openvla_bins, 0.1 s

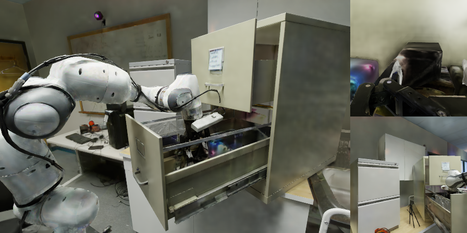R 105 167 773, 17 93 33, -83 32 -47, 80. Camera 590, -5 -97 -24

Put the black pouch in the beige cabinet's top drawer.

129 133 130 128 128 128 253
